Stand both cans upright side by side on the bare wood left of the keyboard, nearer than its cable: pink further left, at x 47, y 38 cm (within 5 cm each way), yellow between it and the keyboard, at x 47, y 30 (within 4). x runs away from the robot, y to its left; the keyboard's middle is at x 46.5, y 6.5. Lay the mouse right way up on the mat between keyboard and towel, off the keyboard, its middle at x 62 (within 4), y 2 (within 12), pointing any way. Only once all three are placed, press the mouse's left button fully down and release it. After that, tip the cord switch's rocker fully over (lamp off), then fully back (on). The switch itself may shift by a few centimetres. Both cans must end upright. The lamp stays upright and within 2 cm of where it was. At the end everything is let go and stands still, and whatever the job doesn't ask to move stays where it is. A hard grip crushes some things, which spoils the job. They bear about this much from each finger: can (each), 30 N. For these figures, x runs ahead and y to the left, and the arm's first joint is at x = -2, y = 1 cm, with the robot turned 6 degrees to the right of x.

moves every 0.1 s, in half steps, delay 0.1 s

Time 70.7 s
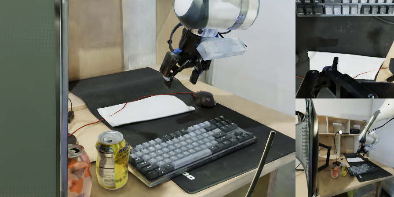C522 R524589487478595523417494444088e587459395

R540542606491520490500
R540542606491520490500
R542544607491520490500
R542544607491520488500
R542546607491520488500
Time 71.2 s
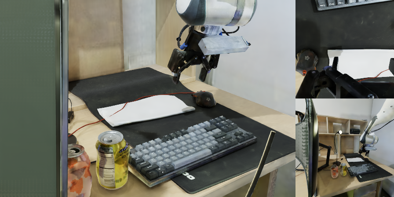C522 R532592502483596521410494456088e584464403

R542546607491520488500
R544546608491520488500
R545548608490520488500
R548548607490520488500
R548548607491520488500
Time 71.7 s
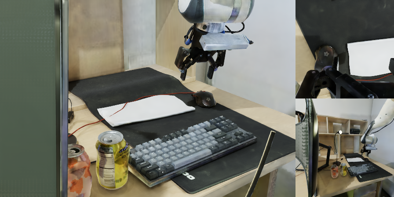C522 R539595518488598519405495468088e582470412

R535544583493514489500
R532544576493514489500
R530542569493512489500
R531540567493512489500
R528536557495510490500
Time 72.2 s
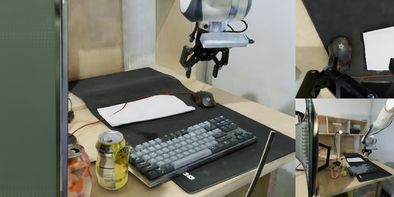C522 R544598529492598517403496476088e580477419

R528536551495508490500
R526536546495506492500
R525534541495506492500
R524534539495506492500
R523534536495506492500
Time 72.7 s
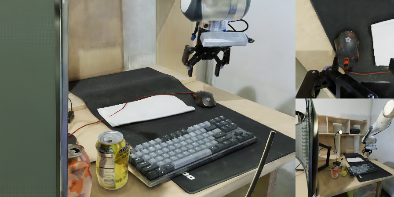C522 R547599535493599516402497480088e580481422

R521532529495506490500
R521534529497506490500
R523534530497504490500
R523532525496504492500
R521532523495502492500
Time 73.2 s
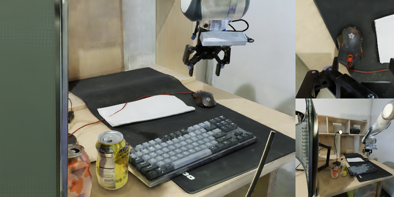C522 R547600537494599515402497482088e580483424

R519530518495502492500
R518530515496502492500
R516530514496502492500
R517530513496502492500
R514526514498502493500
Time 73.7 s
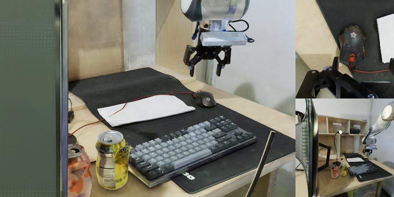C522 R549601538496599514401498483088e579485425

R509520512
R502510507
hold
R496494499
R498492495
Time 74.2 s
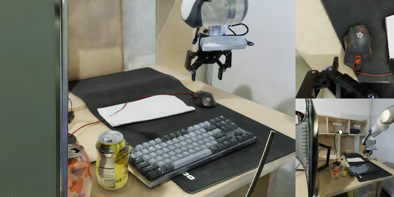C522 R550604540499599514401501484088e579488427

R498494493
R500496494
R500496494
R500496494
R500496494
R500496494
R500496494
R503496492
R503498492
R503500492
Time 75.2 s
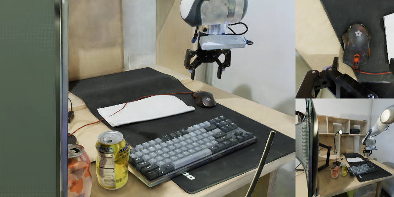C522 R550603540498599514401500484088e579488427

R502500494
hold
hold
hold
hold
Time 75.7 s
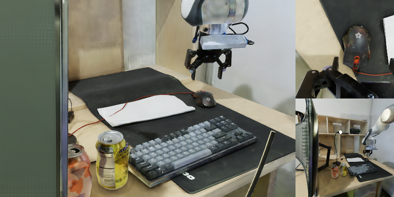C522 R550603539498599513401500484088e579488427

hold
R500520504
R502540507
R503558510500498500500
R503570516
R501560522
R499558527506496500500
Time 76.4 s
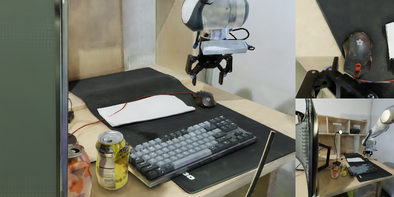C522 R551610537499599511401500484088e579489428

R495552532506496500500
R492546533506496502500
R491544535506496502500
R491540535506496502500
R491538535506496502500
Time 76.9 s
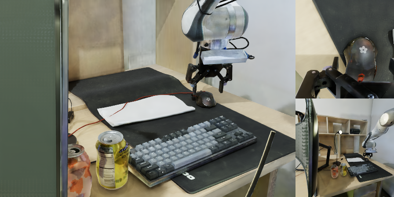C522 R551616537499599511401501484088e579493430

R491536535506496502500
R491532535506496502500
R491532535506496502500
R491532535506498502500
R490530533506498502500
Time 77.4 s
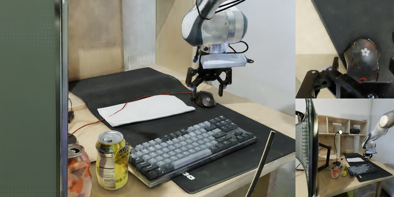C522 R551619538499599511401501484088e579495431

R490526533508498503500
R491522531508498503500
R492518529506498502500
R492516529506498502500
R492516529506498502500
